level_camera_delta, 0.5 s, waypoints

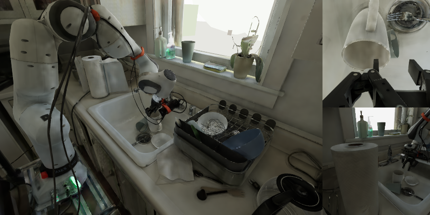R -64 571 826, -30 88 36, -68 6 -73, 46. Camera 577, 0 54 84, 100 1 0

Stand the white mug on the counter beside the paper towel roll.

R480563525500500500499
